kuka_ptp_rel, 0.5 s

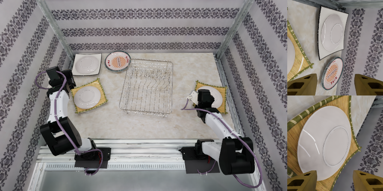R joints 2 64 27 -9 27 -60, 296 -366 98, 64 -42 -64, 47 -43 77, 41. L joints 26 80 61 -16 11 -83, 397 437 211, 80 15 -58, 57 10 81, 42. Camera -159 6 956, 50 1 -87, 0 -100 -1

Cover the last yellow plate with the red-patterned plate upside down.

R: PTP_REL {A1 -9.38, A2 -1.31, A3 21.23, A4 -19.26, A5 -6.29, A6 -7.95}
R: GRIP(42.6)
L: GRIP(42.3)
